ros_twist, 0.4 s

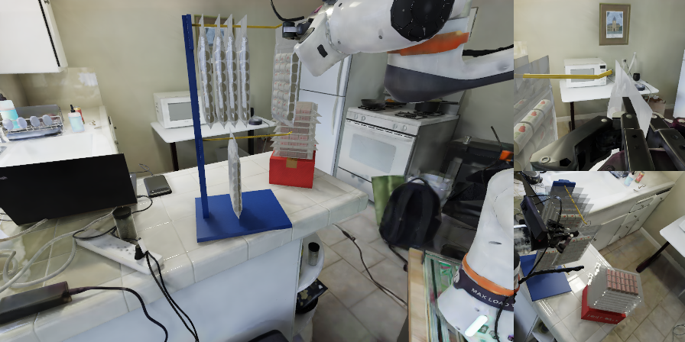R 519 42 511, 73 -68 -2, -68 -73 -2, 5. Camera 264 652 466, 46 -78 -42, -86 -51 0

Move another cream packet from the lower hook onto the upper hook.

twist: {linear: {x: 0.001, y: 0.000, z: 0.000}, angular: {x: 0.00, y: 0.00, z: -0.01}}
gripper: {position: 0.000}
